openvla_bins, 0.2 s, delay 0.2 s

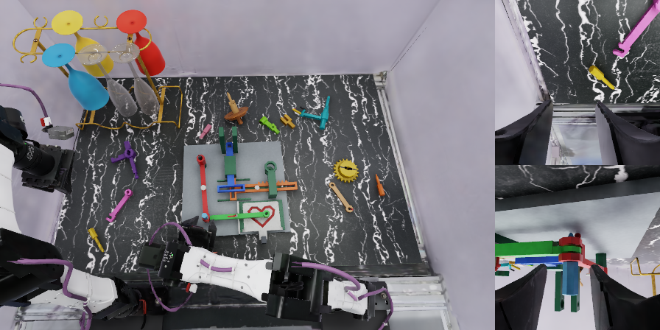R -125 169 768, 7 -10 99, -98 -19 5, 43. L -488 58 694, -7 30 95, 99 9 5, 42. Camera 839, 1 -37 -93

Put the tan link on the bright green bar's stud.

128 128 129 127 129 127 122 128 128 128 128 128 128 120
